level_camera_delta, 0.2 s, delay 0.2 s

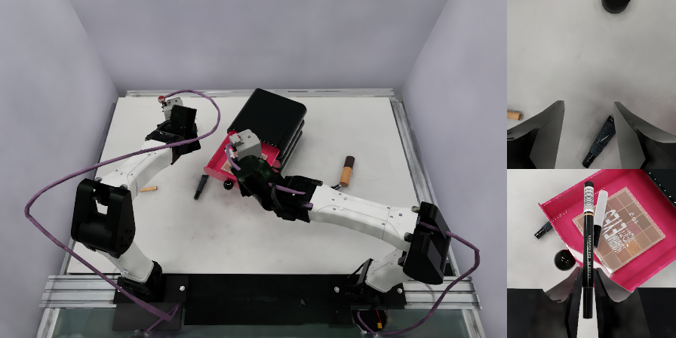R -42 724 419, -42 47 77, 88 1 48, 9. L -239 818 579, -24 69 68, 94 1 33, 51. Camera 959, -1 86 51, 100 2 0

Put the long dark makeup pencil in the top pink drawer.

R518520561502492502491 L500500500500500500501
